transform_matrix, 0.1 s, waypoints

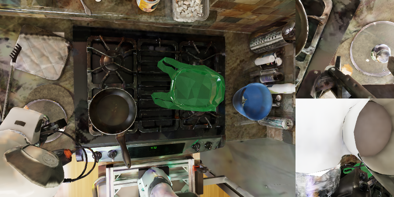R 340 429 171, 2 -3 -100, -44 89 -4, 78. Camera 452 209 770, -1 -21 -98, 0 -98 21
matrix: -0.895 -0.445 0.023 0.340 -0.445 0.895 -0.031 0.429 -0.007 -0.038 -0.999 0.171; gripper: 0.078

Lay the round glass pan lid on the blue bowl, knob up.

matrix: -0.898 -0.440 0.000 0.346 -0.440 0.898 0.000 0.499 -0.001 0.000 -1.000 0.151
